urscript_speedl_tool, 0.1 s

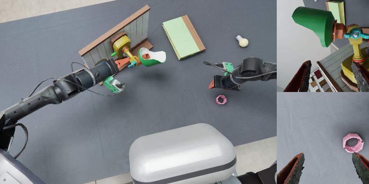R 347 918 267, -15 99 0, 99 15 -8, 59. L -57 751 325, 70 43 57, -55 83 5, 51. Camera 1029, 0 96 27, 100 0 0

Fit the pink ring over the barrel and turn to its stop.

speedl(in_tool([-0.034, 0.156, 0.139, -0.42, 0.05, -0.01]), a=5) # right
rq_move(83) # right
speedl(in_tool([0.000, 0.000, 0.000, 0.00, 0.00, 0.00]), a=5) # left
rq_move(112) # left
